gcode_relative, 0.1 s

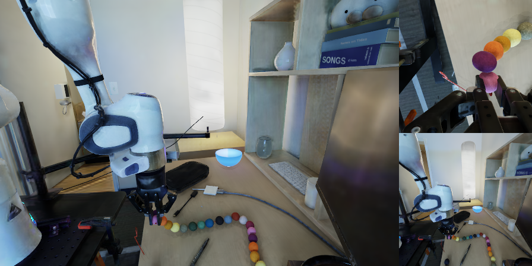R 345 71 76, -1 -1 -100, 99 -12 -1, 18. Camera 452 -386 456, 5 96 -28, 100 -6 -3

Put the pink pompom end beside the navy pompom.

G91 G1 X-2.3 Y-5.6 Z-5.6 A0.0 B0.0 C0.0 S0.0
